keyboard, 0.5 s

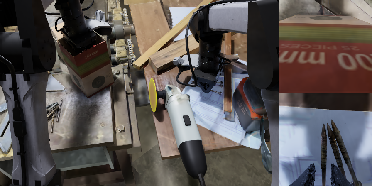R 182 553 476, 11 99 -4, 51 -2 86, 22. L -197 461 543, 0 100 -2, 63 -1 -77, 22. Camera 567, -4 77 64, 100 6 0

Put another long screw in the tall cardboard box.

R> r1 x17 L> r5 s5 k2
